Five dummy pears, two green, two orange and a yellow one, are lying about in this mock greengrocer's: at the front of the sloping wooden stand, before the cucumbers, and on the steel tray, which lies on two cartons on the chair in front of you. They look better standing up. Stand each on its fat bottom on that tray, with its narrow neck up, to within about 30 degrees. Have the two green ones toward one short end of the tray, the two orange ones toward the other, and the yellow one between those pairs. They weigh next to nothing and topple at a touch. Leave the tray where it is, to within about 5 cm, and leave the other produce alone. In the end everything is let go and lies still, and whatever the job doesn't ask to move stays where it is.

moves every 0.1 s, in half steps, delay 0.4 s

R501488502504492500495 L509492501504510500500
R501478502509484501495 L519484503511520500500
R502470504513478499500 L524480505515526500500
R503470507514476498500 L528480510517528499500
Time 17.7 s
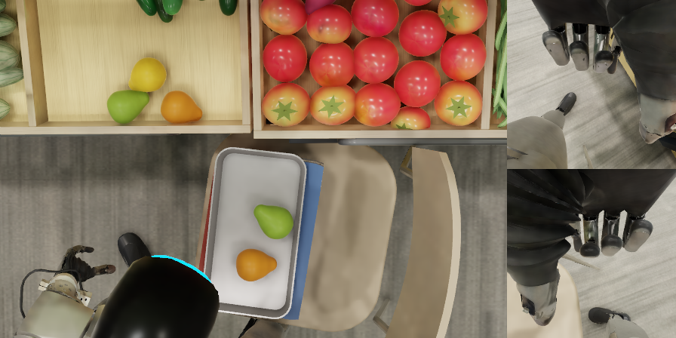C597 R498827133459578547425441531072e477742126 L382828174567574492430566529073e387742162

R502468510515478500500 L530478509517528499500
R502468510515478500500 L530478509517528499500
R500468511514478498500 L530478509517526499500
R498470512513478499500 L530478509517526499500
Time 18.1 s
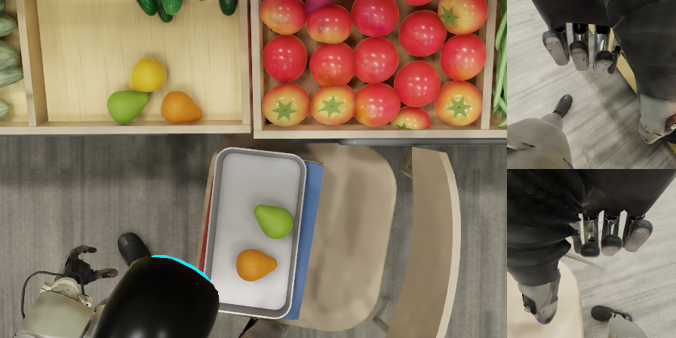C597 R498823132455576547423440522069e476739123 L384826174565575489434563539073e387740159

R498470512513480499500 L529476507517526499500
R499470513513482499500 L531476506517528499500
R497470514513482499500 L529476507517528499500
R497470514511482500500 L529478507517526499500
